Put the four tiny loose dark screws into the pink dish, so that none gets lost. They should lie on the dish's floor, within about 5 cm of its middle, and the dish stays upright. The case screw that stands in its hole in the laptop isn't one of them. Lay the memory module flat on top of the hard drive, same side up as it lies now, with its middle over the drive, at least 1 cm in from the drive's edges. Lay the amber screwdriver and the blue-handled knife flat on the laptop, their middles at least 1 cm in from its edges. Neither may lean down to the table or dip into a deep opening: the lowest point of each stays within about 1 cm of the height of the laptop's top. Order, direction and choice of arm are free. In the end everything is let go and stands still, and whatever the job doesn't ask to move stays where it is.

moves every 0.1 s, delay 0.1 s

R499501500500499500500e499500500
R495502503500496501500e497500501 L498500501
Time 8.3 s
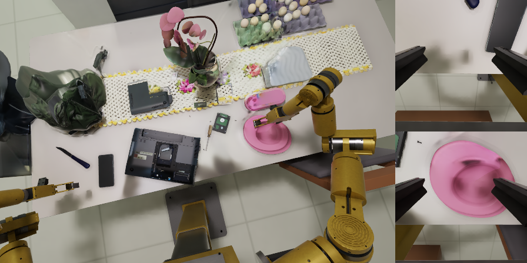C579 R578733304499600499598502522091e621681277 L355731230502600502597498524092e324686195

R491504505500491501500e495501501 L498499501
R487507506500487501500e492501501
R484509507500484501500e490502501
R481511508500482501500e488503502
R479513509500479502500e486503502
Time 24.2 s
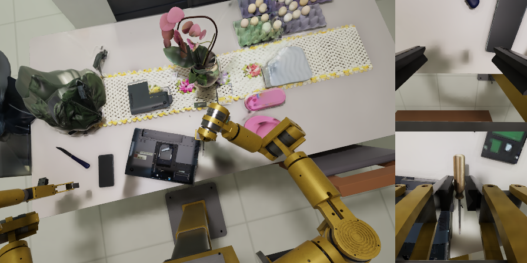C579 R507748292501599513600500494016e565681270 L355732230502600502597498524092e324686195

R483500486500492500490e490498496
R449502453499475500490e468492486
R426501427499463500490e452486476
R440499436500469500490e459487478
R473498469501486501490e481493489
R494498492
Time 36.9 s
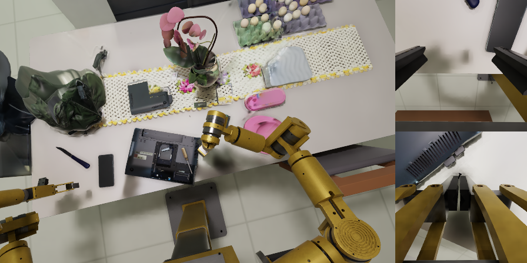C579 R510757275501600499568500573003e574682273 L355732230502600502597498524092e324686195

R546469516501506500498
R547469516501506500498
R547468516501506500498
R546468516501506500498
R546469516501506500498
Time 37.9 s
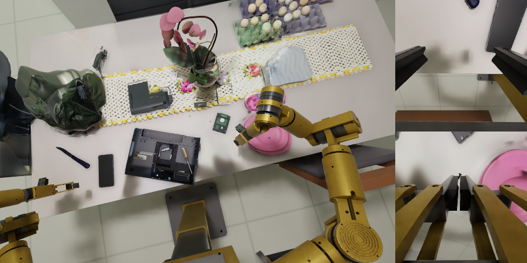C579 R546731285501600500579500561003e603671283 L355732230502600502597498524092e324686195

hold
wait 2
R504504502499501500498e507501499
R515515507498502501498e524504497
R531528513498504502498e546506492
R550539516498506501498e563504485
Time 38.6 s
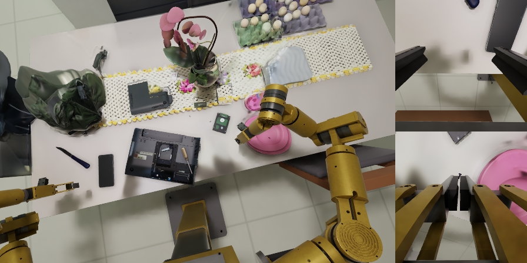C579 R549734287498600498580502560003e610670282 L355732230502600502597498524092e324686195

R566543518498508499498e572499478
R576541517499508498498e573491473
R580536514500508497498e569484469
R577527511501507497498e559480469
R564518508502505497498e544480474
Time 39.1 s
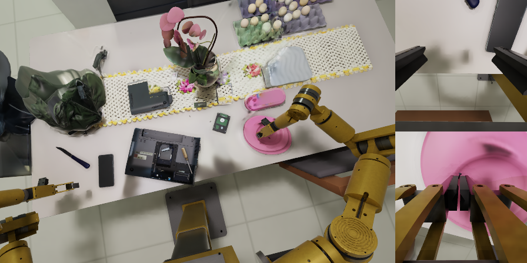C579 R581753296498600498586503551003e642668271 L355732230502600502597498524092e324686195

R544510504501504497498e526485483
R520504500e510493493
R505501500
hold
hold
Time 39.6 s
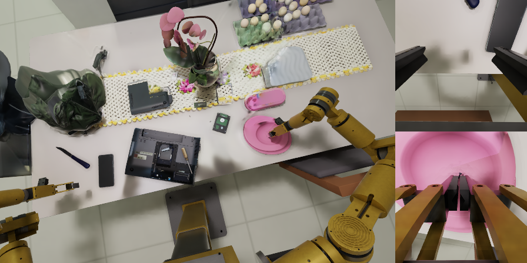C579 R595757298500600499588500547003e653663265 L355732230502600502597498524092e324686195

hold
R500499499500500500518
R500499499500500500518
R500490500500500500515
R500481500
R480473506504497502500
R461469511507494504500
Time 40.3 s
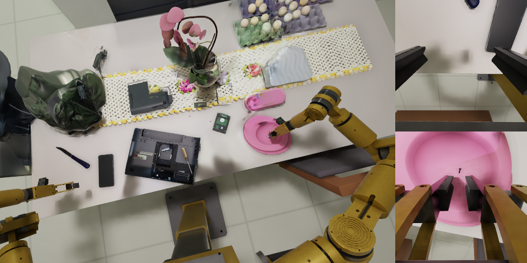C579 R594752297500600499588500548018e652662266 L355732230502600502597498524092e324686195

R451468512508493505500
R450467513508493505500
R469480508504496503500
R488493502
hold
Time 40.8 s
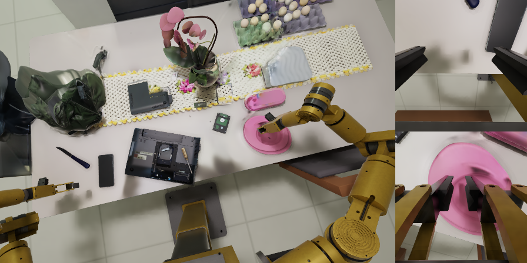C579 R576739302493599509583500556018e643663272 L355732230502600502597498524092e324686195

hold
hold
R496500503501500501500e500500500
R485501511501500503500e492504504
R471502521501501504500e481508509
R455503528502501506500e469512514
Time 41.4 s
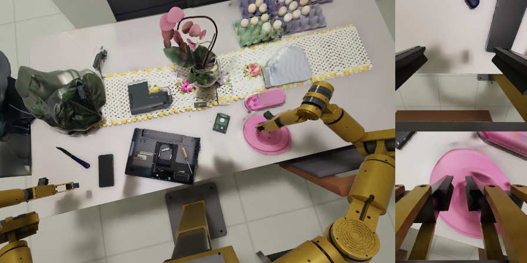C579 R572740306492599510584501554018e640664273 L355732230502600502597498524092e324686195

R442503533502501507500e459514516
R433505535502501507500e450515516
R426506534502501507500e442514515
R422508528501500506500e437512512
R420510521501499504500e432508508
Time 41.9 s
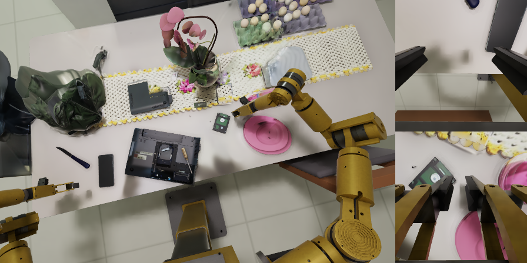C579 R542743324481597515585508552018e617670280 L355732230502600502597498524092e324686195

R421512513501498502500e429505504
R424513505501496501500e429501498
R429514496501495499500e431498493
R436514489501495497500e435495489
R443512484501494496500e441493486
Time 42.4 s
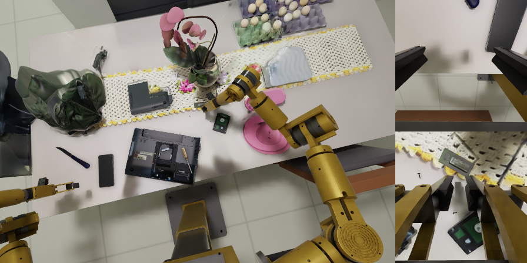C579 R506750330480596517583507555018e584672280 L355732230502600502597498524092e324686195

R453510482501494496500e450492485
R463508482501495497500e461493486
R473506485501496497500e472494489
R484503490501497498500e483496493
R492500495e494499497
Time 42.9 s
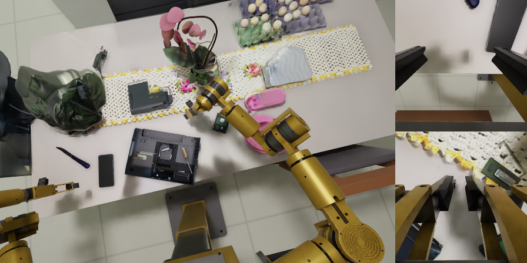C579 R488755323485597518579501562018e562669274 L355732230502600502597498524092e324686195

hold
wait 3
R500501500
R500502500
R500502500
R500502500
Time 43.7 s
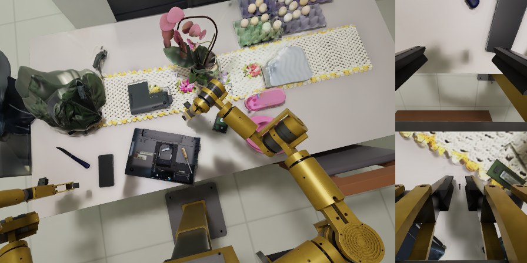C579 R487755323485597518578500563018e561668273 L355732230502600502597498524092e324686195

R500503500
R501503500
R501503500
R500503500
R500503500
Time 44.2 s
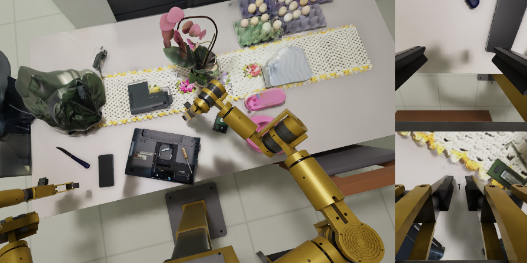C579 R487756323485597518578500563018e561669273 L355732230502600502597498524092e324686195

R500503499
R500503499
R500503500
R500503500
R500503500
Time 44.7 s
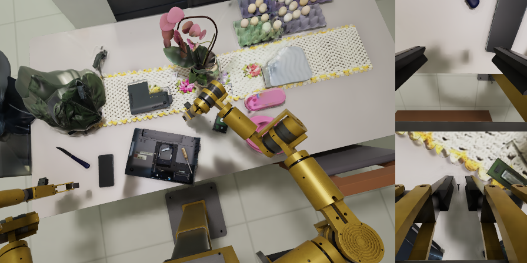C579 R487758323485597519578500563018e561669273 L355732230502600502597498524092e324686195

R500502500
R500503500
R500503500
R500503499
R500502499
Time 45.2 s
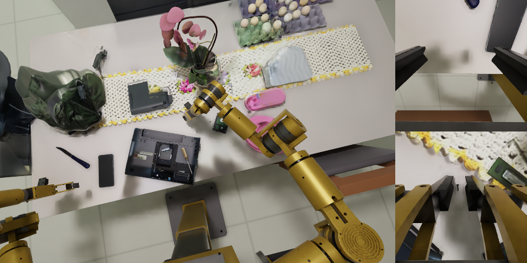C579 R487759323485597519578500563018e561670273 L355732230502600502597498524092e324686195

R500502500
R500502500
R500503500
R500503500
R500503499
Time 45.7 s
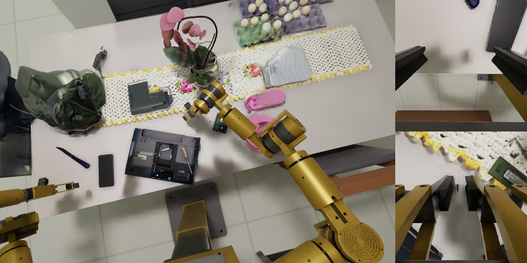C579 R487760324485597519578500563018e561670273 L355732230502600502597498524092e324686195

R500503499
R500500500
R500500500
R500500500
R501499500
hold
R500500500500500500482
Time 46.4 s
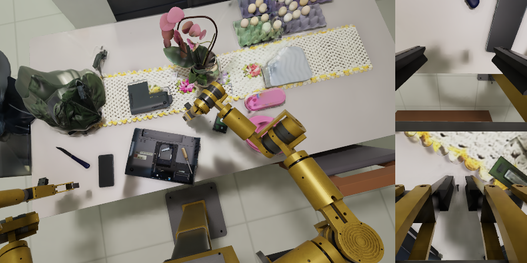C579 R487760323485597518578500563018e561671273 L355732230502600502597498524092e324686195

R500500500500500500482
R500500500500500500491
hold
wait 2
R500492500
R500484500
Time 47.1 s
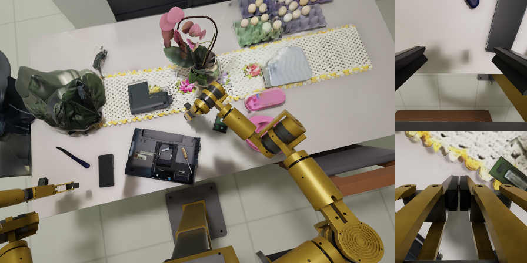C579 R487760323485597518578500563003e562670273 L355732230502600502597498524092e324686195

R518475496500501500498
R537469491499502499498
R549469494499502498498
R548469493498502498498
R548469493498502498498
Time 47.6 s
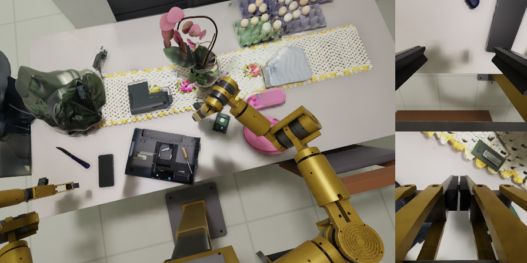C579 R501746318487598515579501562003e574670279 L355732230502600502597498524092e324686195

R547469493499502499498
R547468493499503499498
R548468493498503498498
R547468493499502498498
R546468492499502499498
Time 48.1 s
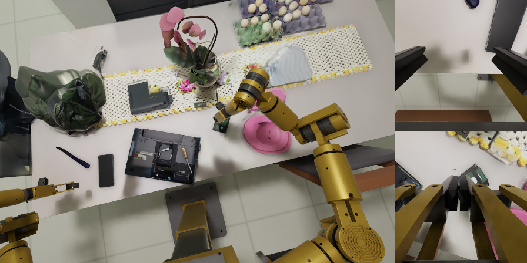C579 R525730312491599511581500559003e591665284 L355732230502600502597498524092e324686195

R546468492498503499498
R547467493498503499498
R527480497
R509494502
hold
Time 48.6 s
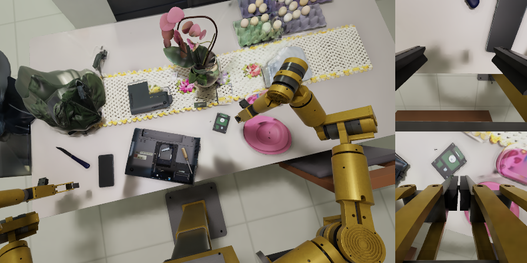C579 R544717308493599509583501555003e606660285 L355732230502600502597498524092e324686195

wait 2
R504506501e505503499
R518524502499502499498e521511496
R537546501498504499498e542519490
R555562495496504498498e559522482
R570568487495505496498e567518475
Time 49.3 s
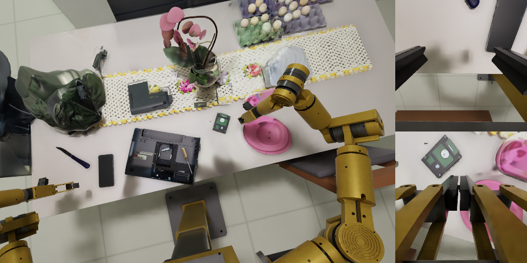C579 R552729309493599508584502554003e616664282 L355732230502600502597498524092e324686195

R575565478495505495498e567510471
R573555472495504494498e560501470
R562541473495503495498e546496474
R540524481496502496498e528495483
R519510491498502498498e511497493
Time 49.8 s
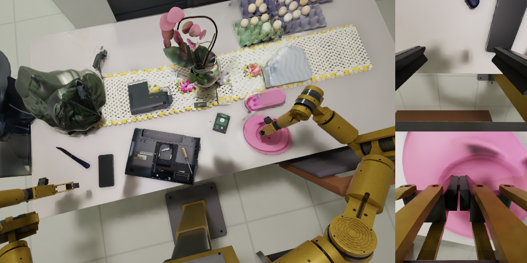C579 R583756298500600500588500548003e644668270 L355732230502600502597498524092e324686195

R505502499
hold
hold
hold
R500499500500500500540
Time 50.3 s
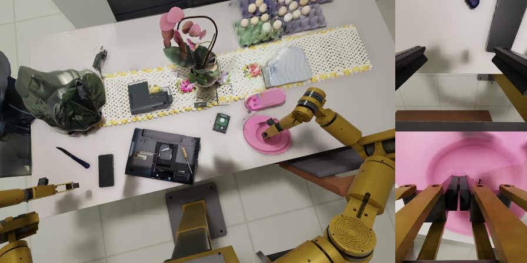C579 R586757297500600499588500547003e646667269 L355732230502600502597498524092e324686195

R500498500500500500540
R500490500501500500540
R500482500500500500540
R482474511506505501536
R464469521512510503524
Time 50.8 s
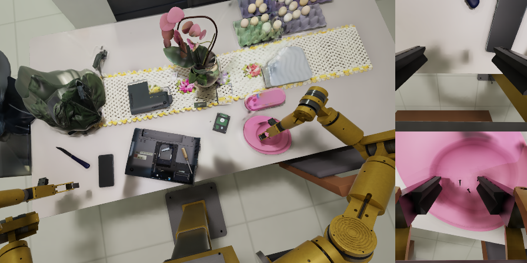C579 R585752297501600500589499545061e645666270 L355732230502600502597498524092e324686195

R454466522514510505510
R455466522514511505500
R472480513508505503500
R488493504
hold
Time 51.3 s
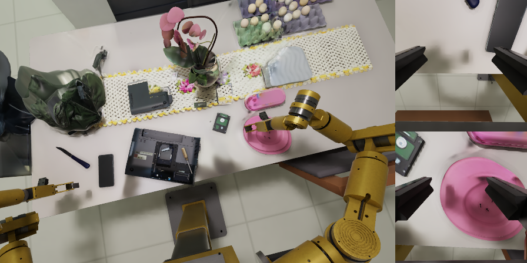C579 R568739306496598519595498530076e635666276 L355732230502600502597498524092e324686195

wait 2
R496501503501501500500e497501501
R485502511501502502500e489504504
R469505521502504504500e479508507
R455508530502506506500e468511510
R444510534502507507500e458513511
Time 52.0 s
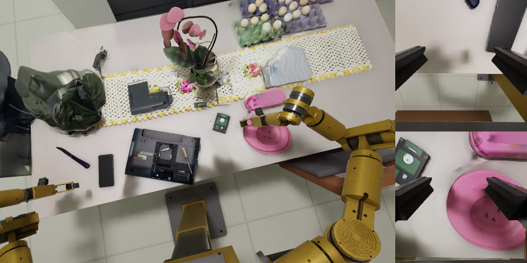C579 R561741313494597522597500525076e628668278 L355732230502600502597498524092e324686195

R438513536503507506500e450514510
R435516535504507505500e443513508
R434518531504507503500e438511504
R436519526504506502500e436509500
R438519520504504500500e436506496
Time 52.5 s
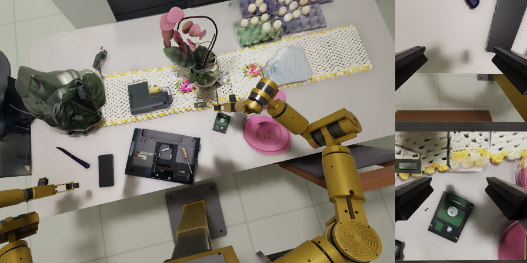C579 R531749333490595531599507511076e602674281 L355732230502600502597498524092e324686195

R444519514505503498500e439503492
R450516508505501498500e444500489
R458513503505500497500e452499488
R466510501505500497500e459498488
R474507499504499497500e469498490
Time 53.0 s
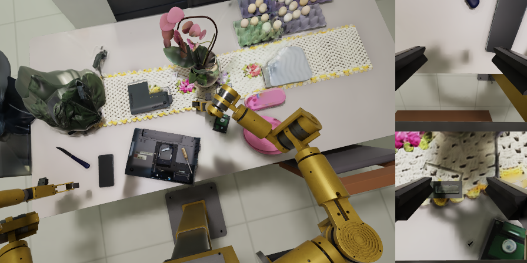C579 R507757341496591541600502507076e576675277 L355732230502600502597498524092e324686195

R485504498e482498493
R492501497e493499497
R498499499
hold
hold
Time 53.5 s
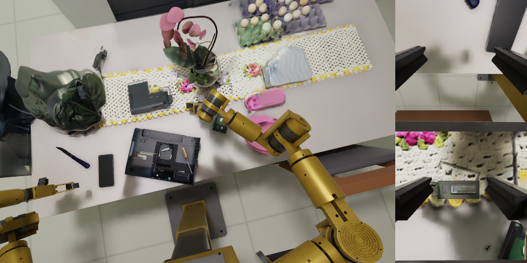C579 R502759340497590543600500507076e568675274 L355732230502600502597498524092e324686195

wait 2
R500501500
R500502500
R500503500
R500503500
R500503500
R500503500
R499503500
R499503500
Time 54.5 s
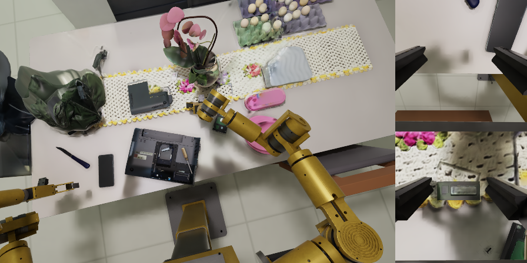C579 R502760341497590543600500507076e568675274 L355732230502600502597498524092e324686195

R500503499
R500503499
R500503500
R500503500
R500503500
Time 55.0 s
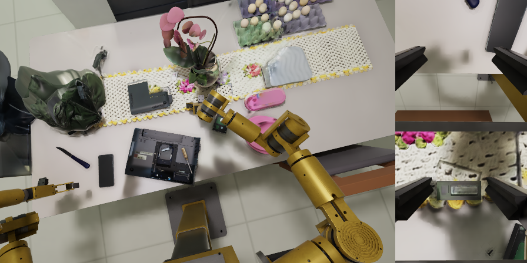C579 R502761341497590543600500507076e568675274 L355732230502600502597498524092e324686195

R500503500
R500503499
R500503499
R500503500
R500503500
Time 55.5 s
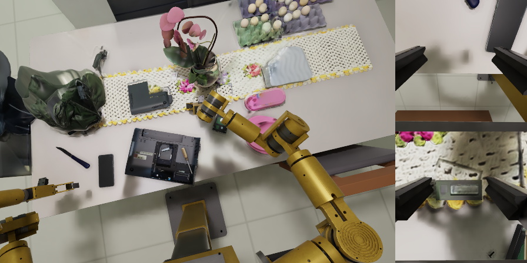C579 R502762341497590543600500507077e567676274 L355732230502600502597498524092e324686195

R500500500
R500500500
hold
R500500499
R500499499
hold
R500500500500500500486
R500500500500500500486
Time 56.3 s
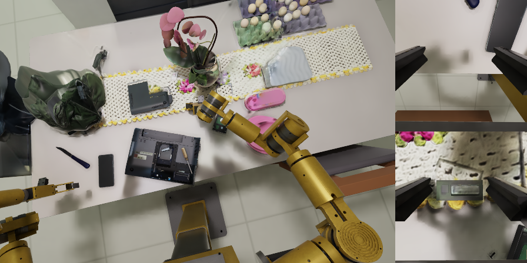C579 R501762341497590543600500507077e567676274 L355732230502600502597498524092e324686195

R500500500500500500489
R501499500
R501498498
hold
R500487494
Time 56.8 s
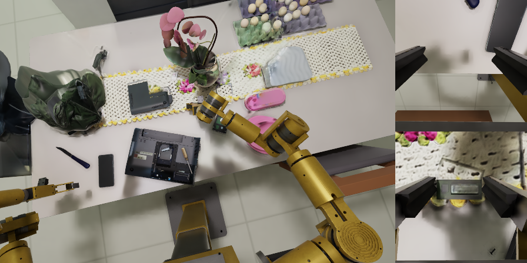C579 R501761340496590543600500508068e568676274 L355732230502600502597498524092e324686195

R501474488
R500481494
R500494500
hold
hold
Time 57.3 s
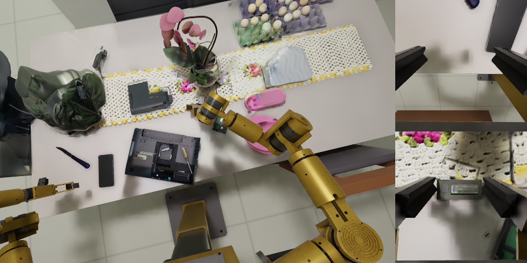C579 R501755337497590543600500508068e570674275 L355732230502600502597498524092e324686195

hold
R502499499e503501501
R508498495500502501500e511502503
R517497491501504502500e521504506
R526498485501504501500e530506507
R535501477501504500500e535506507
R541503471500504500500e539506507
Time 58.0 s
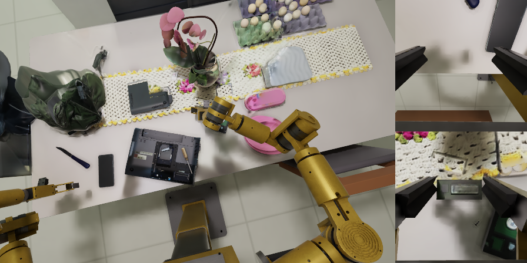C579 R509754331497590544600503502068e578676277 L355732230502600502597498524092e324686195

R545506469500503499500e539504505
R544507470500502498500e535503503
R537506474499501497500e527502502
R524504484e516500501
R510502494e507500500
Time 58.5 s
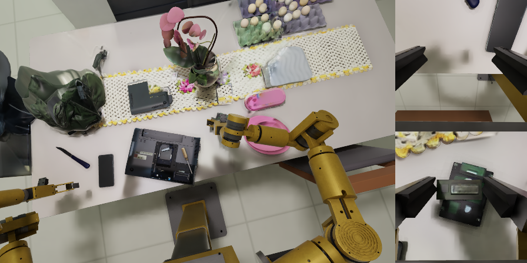C579 R528756316501590543600500497068e594678280 L355732230502600502597498524092e324686195

R503501499
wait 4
R500502500
R500503500
R500503500
R500502500
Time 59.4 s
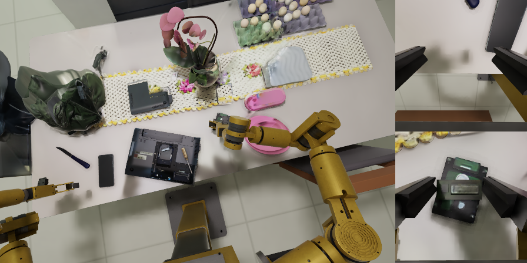C579 R530757315501590543600500497068e596678279 L355732230502600502597498524092e324686195

R500502499
R500503500
R500503500
R500503499
R500502500
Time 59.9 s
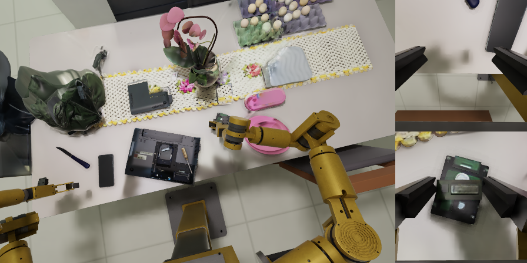C579 R530758315501590543600500497068e596679279 L355732230502600502597498524092e324686195

R500502500
R500502500
R500502500
R500502500
R500502500
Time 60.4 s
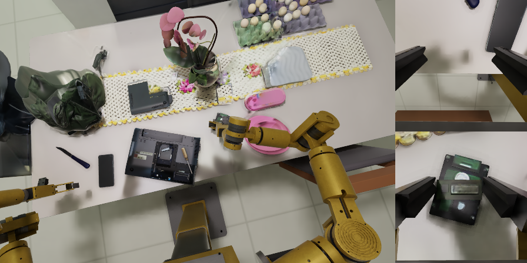C579 R530759315501590543600500497068e596679279 L355732230502600502597498524092e324686195

R500502499
R500502500
R500502500
R500500500
hold
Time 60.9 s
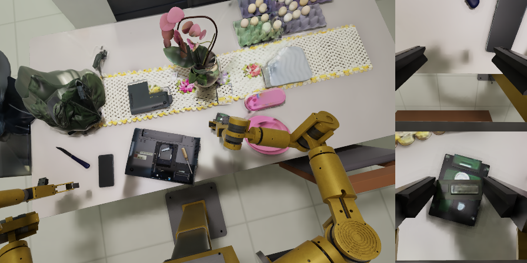C579 R530760316501590543600500497068e596679279 L355732230502600502597498524092e324686195

hold
hold
R500500500500500500518
R500500500500500500518
R500500500500500500514
hold
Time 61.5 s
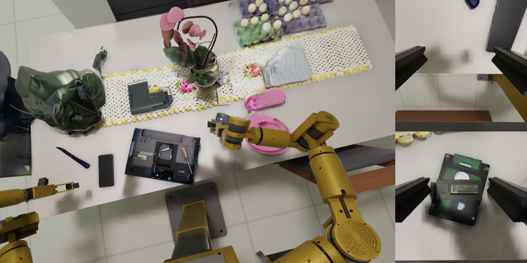C579 R530760315501590543600500497082e596679279 L355732230502600502597498524092e324686195

hold
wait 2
R500492500
R500484500
R499488501
R499495502
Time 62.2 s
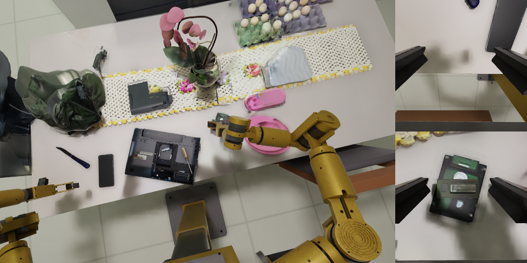C579 R530757315502590543600500497084e596678279 L355732230502600502597498524092e324686195

hold
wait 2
R498499502500502501500e498500500
R495498508499510504500e493499500
R492496513497519507500e486497501
R488495516495526509500e479495500
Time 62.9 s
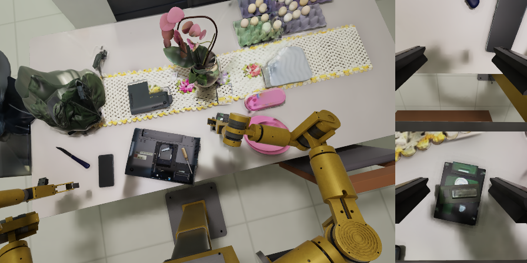C579 R530756318503591542599503486084e594677280 L355732230502600502597498524092e324686195

R485494516493532511500e474494500
R482496511490536513500e472492499
R481498504488538513500e470490498
R481499496487538511500e469489497
R480501488487535509500e470489496
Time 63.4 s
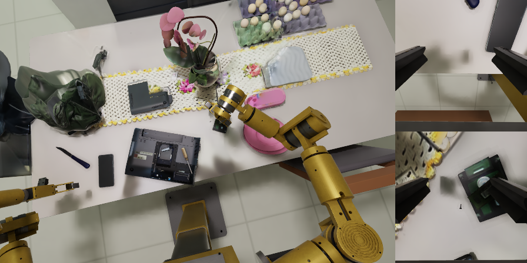C579 R523755323505597523568513428084e581674279 L355732230502600502597498524092e324686195

R479502483487531508500e473489496
R482502480487526506500e477490496
R486501482489520504500e482492496
R490501488494511502500e488495497
R495500495498504501500e495497499
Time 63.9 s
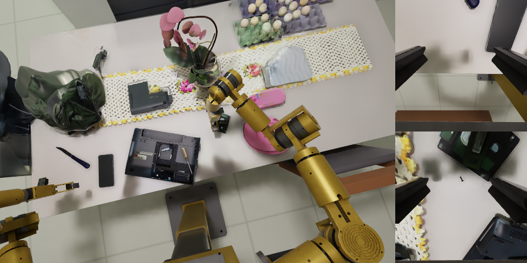C579 R515756315500600501525501403084e570669278 L355732230502600502597498524092e324686195

hold
hold
hold
hold
R500501500500500500460
R500502500500500500460
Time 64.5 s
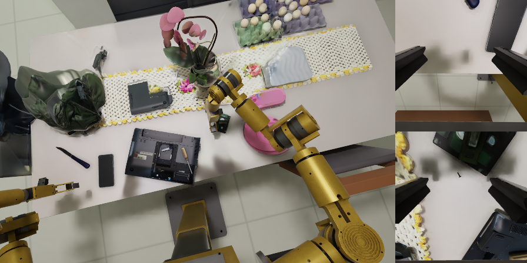C579 R514755314500600500523500403079e569669277 L355732230502600502597498524092e324686195

R500503500500500499460
R500503500500500499463
R499502499500499500479
R500502499500499500491
R501503500
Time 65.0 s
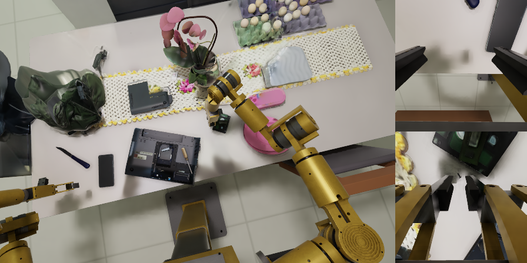C579 R514756314500600500523500403018e569669277 L355732230502600502597498524092e324686195

R500503500
R500503500
R501503499
R501503499
R500503500
